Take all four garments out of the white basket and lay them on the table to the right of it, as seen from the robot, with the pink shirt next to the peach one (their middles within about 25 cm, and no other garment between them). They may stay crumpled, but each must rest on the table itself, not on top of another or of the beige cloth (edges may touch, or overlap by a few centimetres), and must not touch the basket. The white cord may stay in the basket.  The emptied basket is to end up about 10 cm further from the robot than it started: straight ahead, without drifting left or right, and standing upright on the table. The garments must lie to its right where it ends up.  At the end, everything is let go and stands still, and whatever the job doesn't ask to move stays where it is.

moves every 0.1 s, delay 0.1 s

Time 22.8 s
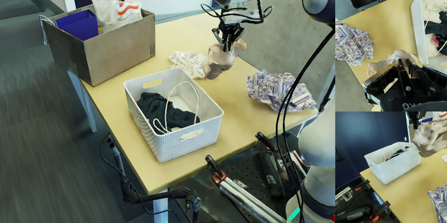C540 R561644520501600498402501481014e600548411

R497577487502497501490
R504560473502497501490
R513545461502497500490
R519530453503497500490
R522521449503497500490
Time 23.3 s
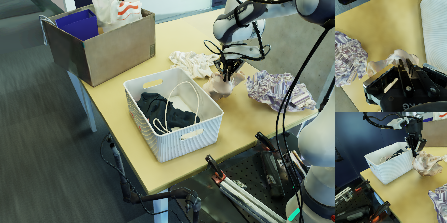C540 R565675512500600497402500480014e599551416

R522516448503497500490
R521516449503497500490
R518517455504497500490
R515519460504497500490
R511515470503497500490
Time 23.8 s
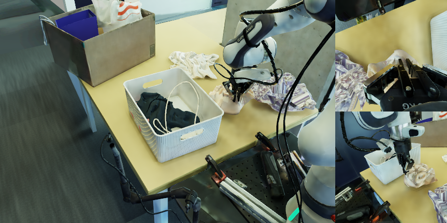C540 R573689495500600497402500480014e601548411

R508510478503497500490
R504500489503497500540
R501493496503497500540
R499489501503497500540
R498487504503497500540
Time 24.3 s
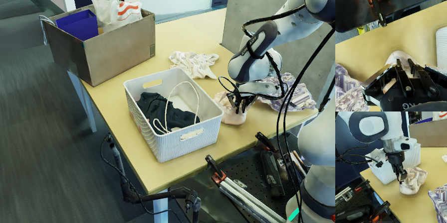C540 R577696487500600497402499481028e602548411

R498486504503497500536
R498486504503497500528
R498488503503497500519
R498491501502498500510
R498496499
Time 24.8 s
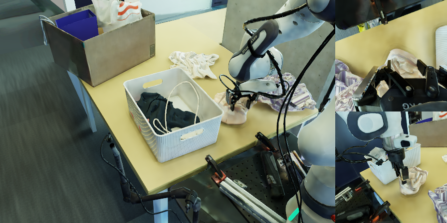C540 R577694489500600499402500479068e602547409

R498499498
R498502498
R499502499
R499502501
hold
